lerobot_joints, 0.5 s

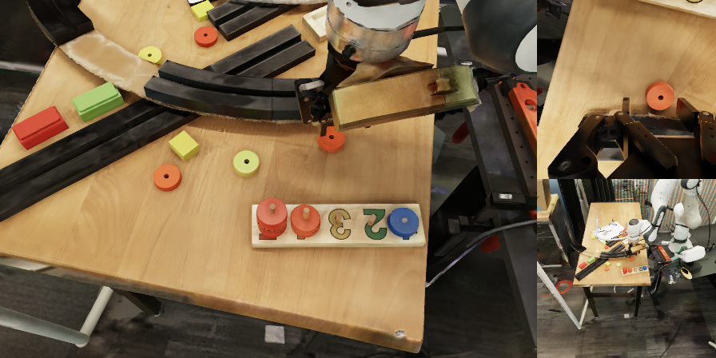R joints 11 8 -5 -151 -2 158 86, 421 47 40, -2 0 -100, 98 22 -2, 54. Camera 519 388 544, 0 -46 -89, -100 -1 0
{"j1.pos": 11.4, "j2.pos": 8.1, "j3.pos": -4.9, "j4.pos": -151.1, "j5.pos": -2.1, "j6.pos": 158.4, "j7.pos": 85.9, "grip.pos": 66}

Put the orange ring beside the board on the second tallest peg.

{"j1.pos": 12.4, "j2.pos": 13.3, "j3.pos": -5.6, "j4.pos": -149.4, "j5.pos": 0.2, "j6.pos": 162.7, "j7.pos": 92.9, "grip.pos": 66}
